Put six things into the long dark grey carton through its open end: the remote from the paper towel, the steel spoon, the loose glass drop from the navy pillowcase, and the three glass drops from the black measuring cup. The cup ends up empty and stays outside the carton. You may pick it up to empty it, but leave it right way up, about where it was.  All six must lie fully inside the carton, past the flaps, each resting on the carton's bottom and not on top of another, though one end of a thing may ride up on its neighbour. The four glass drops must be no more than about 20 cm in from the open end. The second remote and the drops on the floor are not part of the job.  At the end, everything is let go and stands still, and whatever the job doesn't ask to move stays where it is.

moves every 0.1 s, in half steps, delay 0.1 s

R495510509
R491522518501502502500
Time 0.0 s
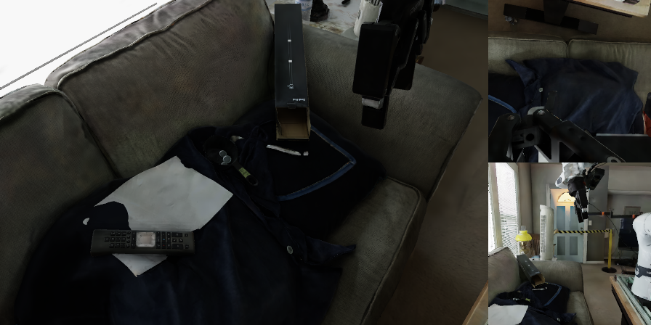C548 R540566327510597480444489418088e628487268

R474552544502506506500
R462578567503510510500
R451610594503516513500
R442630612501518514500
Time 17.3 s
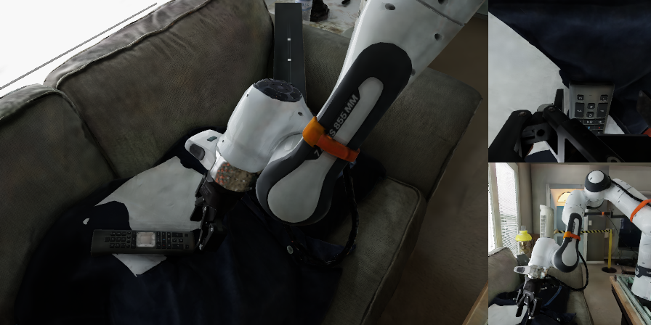C548 R478665348459590486516492402075e579525347

R469544500
R476532502
R478522502
R483520501
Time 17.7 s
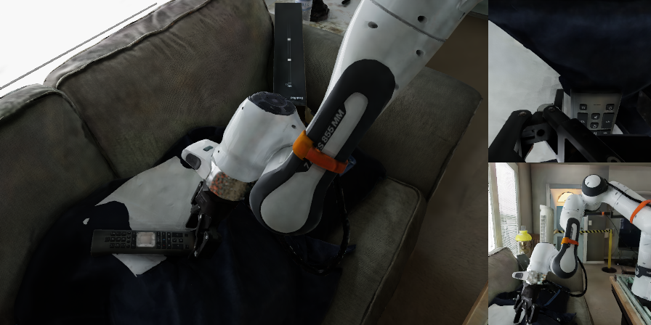C548 R476668348458590486516492402075e576529348

R486518501
R486520499
R486520499
R486518499
R489514499
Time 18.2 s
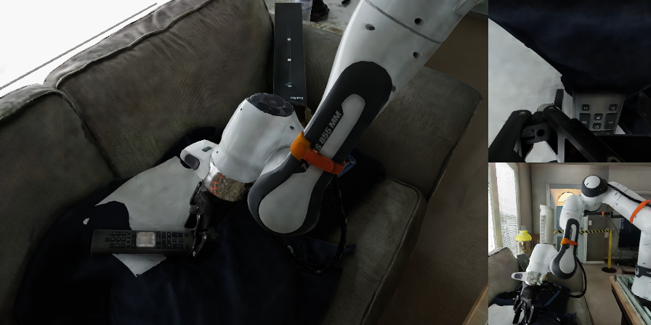C548 R475669348458590486516492402075e575530348

R493508501
R497502503
hold
R501496502
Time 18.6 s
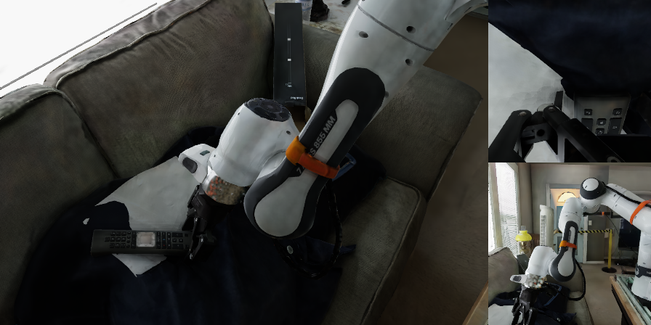C548 R474671348457589485515491402075e574533349

R503496500
R504496499
R504496499
R504496499
R504496499
R504496499
R504496499
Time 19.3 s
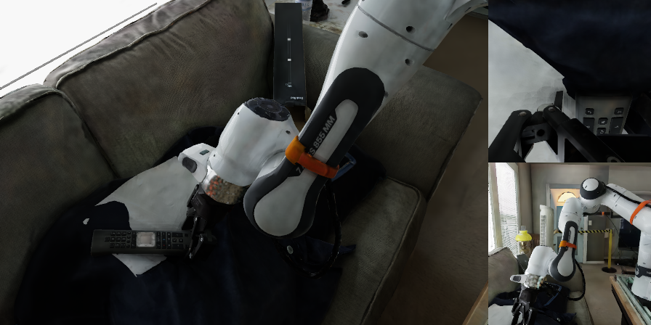C548 R473671348457589485515491402075e574533349

R504496499
R504496499
R504496499
R504496499
R503498497
R503498497
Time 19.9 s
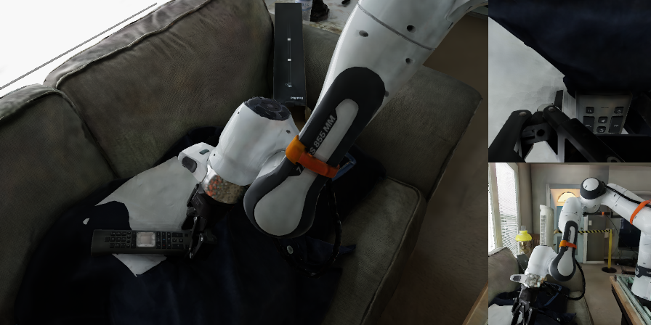C548 R474670348457589486516492402075e574532349

hold
R502500499499500498460
R500502500499500498460
R500502500499500498460
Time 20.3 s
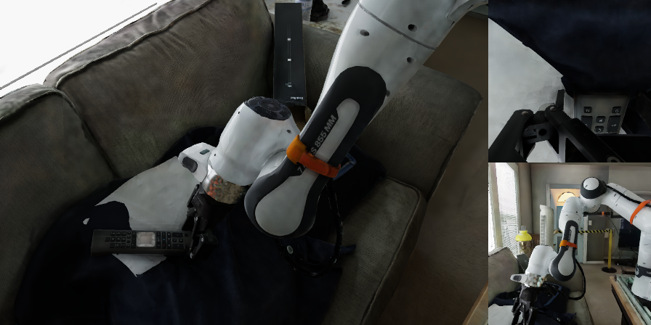C548 R474670348457589486516492402063e574532349

R501502502499500498460
R500502500499500498460
R500502500499500498460
R500502500499500498460
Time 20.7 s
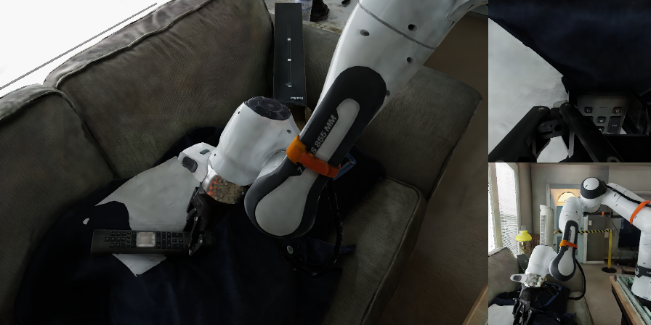C548 R474670348457589486516492402052e575532349

hold
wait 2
R500494500
R500486500
R505468503500506500490
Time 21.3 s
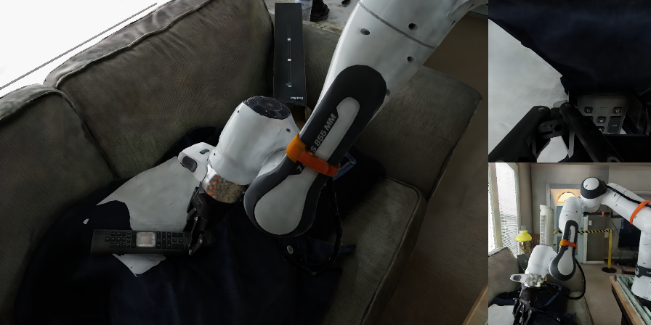C548 R474670348458590485516491402052e575531348

R509450505502510499490
R526432510502526496490
R541418513501540492490
R564422515501558489490
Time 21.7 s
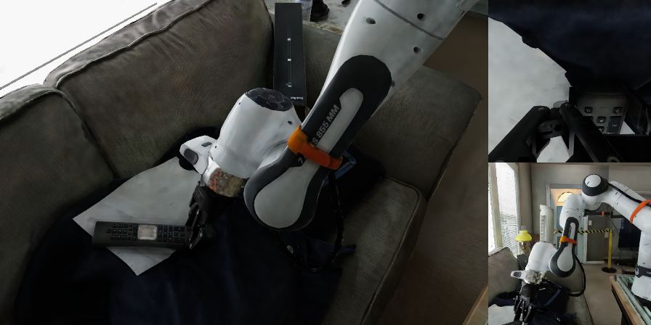C548 R476665350459590487507489401052e576525345

R578430519504568486490
R590448522506574485490
R595460521507578487490
R595468521508578488490
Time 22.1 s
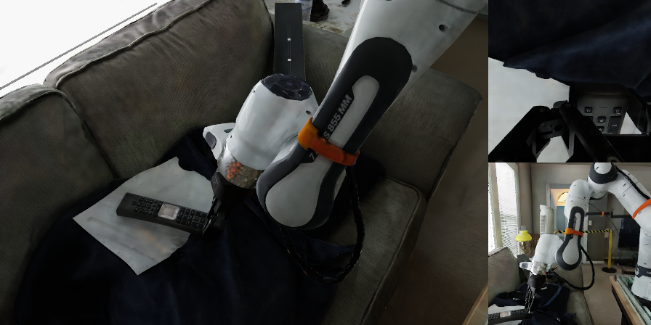C548 R489660353467594499472489405052e573513333

R596474523510578490490
R595478521510578490490
R593480522508578491490
R591482524508578491490
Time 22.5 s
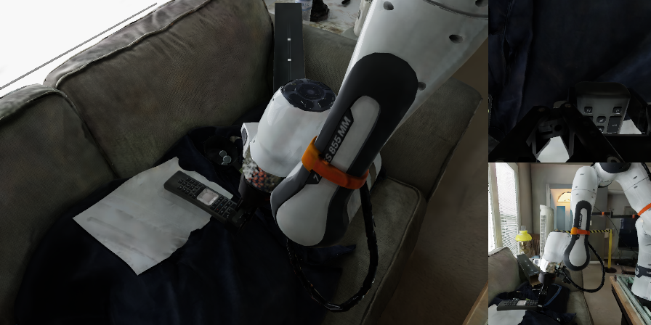C548 R505660356479597511437495422052e567506318

R590482525508576491490
R591486526507576489490
R591488524506576488490
R580488538502572490490
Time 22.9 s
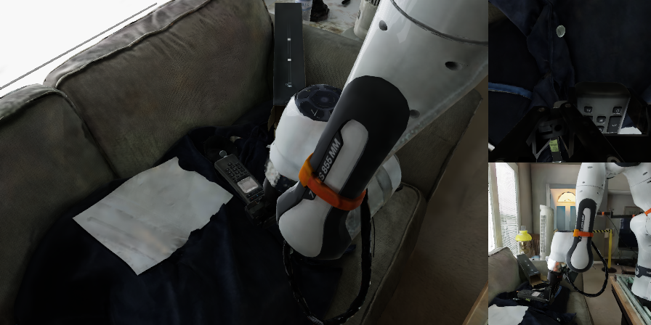C548 R520661359493598518412503452052e562503307

R570490551499568493490
R550494580495562497490
R537498606490556498490
R515502629491548502490
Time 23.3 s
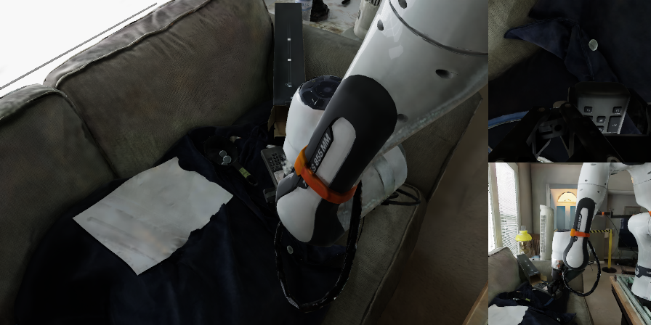C548 R531660365503599514402506483052e561503304

R502508642493540504490
R494518644497530503490
R487526637500522503490
R482532630501514502490
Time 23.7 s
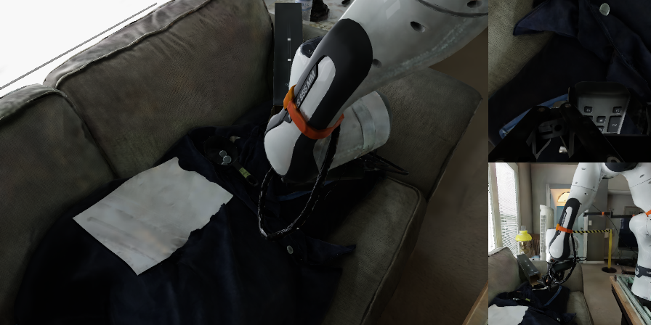C548 R534660383504600508400504501052e562506312

R481534626504510502490
R484532626504504502490
R488530628
R491528628506498501490
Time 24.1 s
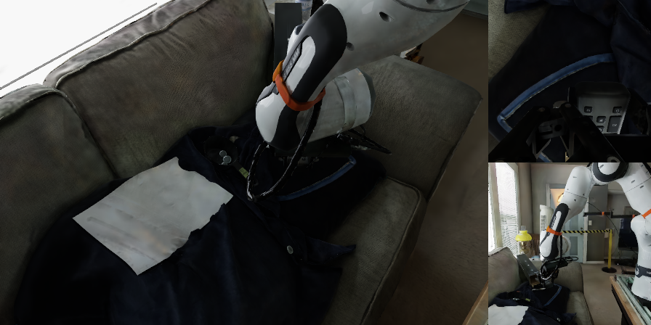C548 R533662398504600508400503506052e560513321

R494526629507498499490
R493526622510498500490
R492526617513496497490
R494526610514496499490
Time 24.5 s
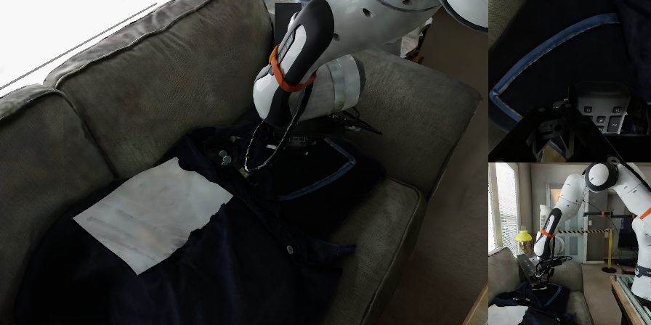C548 R534664413503599510400502508052e559519327

R495524605516494497490
R498522602515494496490
R500518601515494496490
R501518597517494496490
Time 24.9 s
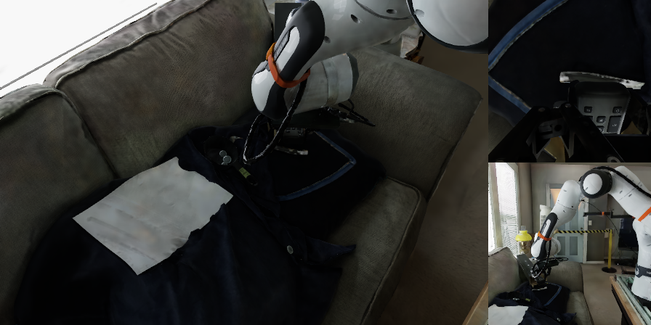C548 R534666423503599514400502508052e559525332

R503518593517494496490
R504524587519494495490
R503528583523494494490
R502530576526494494490
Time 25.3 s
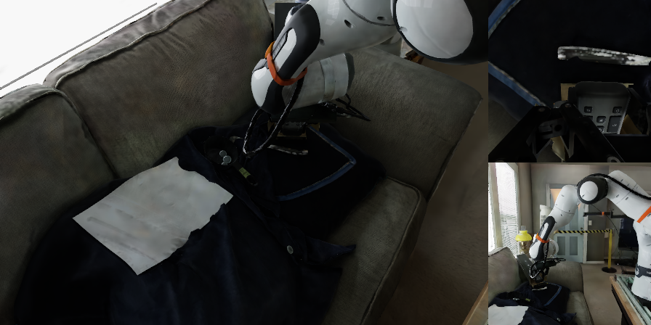C548 R534668431503598517400502508052e558530335

R502532568529494494490
R500528557526494494490
R499522550522494495490
R497512541517496496490
